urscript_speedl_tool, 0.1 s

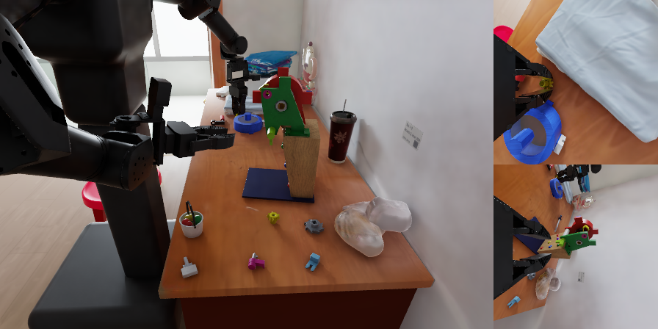R -50 302 642, 82 21 54, 55 -1 -83, 34. L -44 528 1379, 0 100 -2, 62 -1 -79, 25. Camera 552, 0 51 86, 100 1 0

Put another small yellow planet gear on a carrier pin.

speedl(in_tool([0.000, 0.000, 0.000, 0.00, 0.00, 0.00]), a=5) # right
rq_move(161) # right
speedl(in_tool([0.000, -0.006, -0.002, 0.02, 0.02, -0.03]), a=5) # left
rq_move(222) # left
